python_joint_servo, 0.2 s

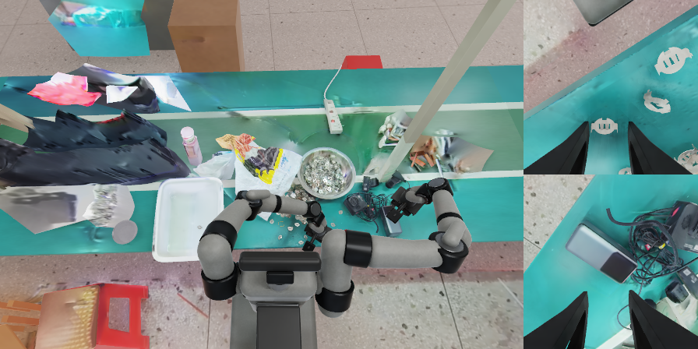R joints -51 89 -61 -84 -35 -52 -43, 304 -491 202, 0 0 -100, 72 70 -1, 33. L joints -52 -17 -102 -62 -50 -30 -54, 256 -184 16, 1 1 -100, 53 85 1, 31. Camera -159 29 1352, 48 2 -88, 0 -100 -2
right.servo_j([-0.896, 1.546, -1.060, -1.472, -0.613, -0.907, -0.753])
right.gripper.move(0.033)
left.servo_j([-0.904, -0.301, -1.774, -1.074, -0.869, -0.524, -0.945])
left.gripper.move(0.031)

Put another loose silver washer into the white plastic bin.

right.gripper.move(0.034)
left.servo_j([-0.889, -0.309, -1.779, -1.058, -0.882, -0.523, -0.935])
left.gripper.move(0.032)
